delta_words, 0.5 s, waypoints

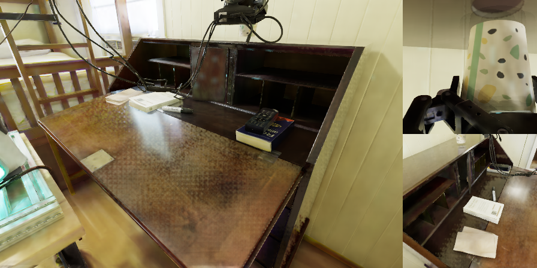R 187 -36 877, 46 42 78, -86 2 50, 79. Camera 284, 0 47 88, 100 0 0

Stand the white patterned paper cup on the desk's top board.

R right 1 down 33 away 8 tipaway 1 ccw 1 tipleft 1 close 1
